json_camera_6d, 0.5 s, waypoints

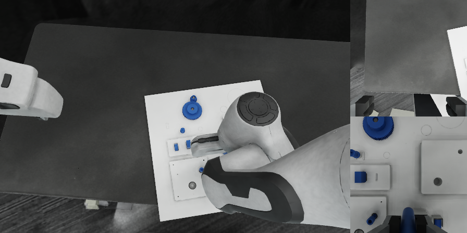R 139 85 724, 0 35 94, 99 -14 5, 15. L -298 -7 517, -1 34 94, 100 6 -1, 78. Camera 807, 0 -35 -94
{"right": {"position": [0.139, 0.085, 0.724], "rotation": [-0.151, -0.925, 0.349, 0.989, -0.141, 0.054], "gripper": 0.015}, "left": {"position": [-0.298, -0.007, 0.517], "rotation": [0.064, -0.938, 0.340, 0.998, 0.065, -0.009], "gripper": 0.078}}

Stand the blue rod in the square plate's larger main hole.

{"right": {"position": [0.076, 0.146, 0.719], "rotation": [-0.150, -0.926, 0.347, 0.989, -0.141, 0.052], "gripper": 0.000}, "left": {"position": [-0.298, -0.007, 0.517], "rotation": [0.064, -0.938, 0.340, 0.998, 0.065, -0.009], "gripper": 0.078}}
